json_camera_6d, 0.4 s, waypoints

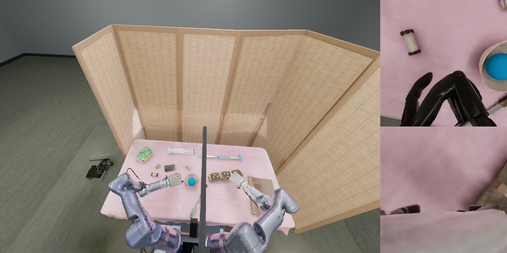R 345 449 1167, -2 69 72, -64 -56 52, 68, tips -13 83 128, -23 140 139, -28 80 91, -40 81 72, -56 80 65. L -112 436 1169, -2 69 72, 97 -15 17, 39, tips 31 91 115, 52 125 131, 42 81 76, 52 80 59, 66 80 48. Camera 1233, 2 -70 -72
{"right": {"position": [0.345, 0.449, 1.167], "rotation": [-0.764, 0.455, -0.457, -0.645, -0.559, 0.521], "gripper": 0.068, "thumb": [-0.013, 0.083, 0.128], "index": [-0.023, 0.140, 0.139], "middle": [-0.028, 0.080, 0.091], "ring": [-0.040, 0.081, 0.072], "little": [-0.056, 0.080, 0.065]}, "left": {"position": [-0.112, 0.436, 1.169], "rotation": [-0.224, -0.705, 0.674, 0.974, -0.148, 0.169], "gripper": 0.039, "thumb": [0.031, 0.091, 0.115], "index": [0.052, 0.125, 0.131], "middle": [0.042, 0.081, 0.076], "ring": [0.052, 0.080, 0.059], "little": [0.066, 0.080, 0.048]}}

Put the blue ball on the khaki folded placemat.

{"right": {"position": [0.227, 0.436, 1.170], "rotation": [-0.569, 0.583, -0.580, -0.822, -0.418, 0.386], "gripper": 0.075, "thumb": [-0.013, 0.084, 0.128], "index": [-0.023, 0.139, 0.139], "middle": [-0.029, 0.080, 0.091], "ring": [-0.040, 0.081, 0.072], "little": [-0.056, 0.080, 0.065]}, "left": {"position": [-0.196, 0.428, 1.204], "rotation": [-0.473, -0.640, 0.606, 0.881, -0.326, 0.344], "gripper": 0.046, "thumb": [0.031, 0.091, 0.115], "index": [0.052, 0.125, 0.131], "middle": [0.042, 0.081, 0.076], "ring": [0.052, 0.080, 0.059], "little": [0.066, 0.080, 0.048]}}
